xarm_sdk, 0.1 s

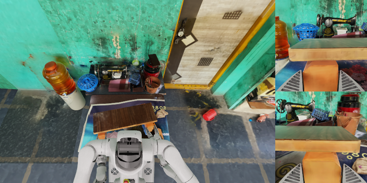R 256 -179 135, 90 23 -38, 25 -97 0, 73. L 168 266 132, 95 16 -29, 16 -99 0, 66. Camera -163 -19 1507, 51 -3 -86, -1 -100 3
right.set_servo_cartesian([256.4, -178.9, 134.8, -179.2, -67.9, 13.8])
right.set_gripper_position(517)
left.set_servo_cartesian([167.6, 265.9, 131.8, -179.6, -73.3, 9.0])
left.set_gripper_position(465)

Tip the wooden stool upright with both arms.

right.set_servo_cartesian([271.4, -150.1, 140.4, -180.1, -71.0, 14.1])
right.set_gripper_position(484)
left.set_servo_cartesian([181.8, 292.7, 131.7, -180.7, -75.3, 9.4])
left.set_gripper_position(428)
